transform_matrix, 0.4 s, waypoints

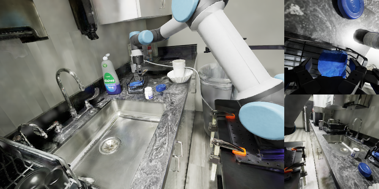R 660 -302 230, -6 23 -97, -43 87 23, 78. Camera 284 524 574, 37 -81 -46, -93 -35 -15
matrix: -0.900 -0.432 -0.056 0.660 -0.432 0.871 0.232 -0.302 -0.051 0.233 -0.971 0.230; gripper: 0.078

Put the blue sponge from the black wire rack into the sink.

matrix: -0.900 -0.432 -0.056 0.660 -0.433 0.872 0.231 -0.298 -0.051 0.232 -0.971 0.214; gripper: 0.079
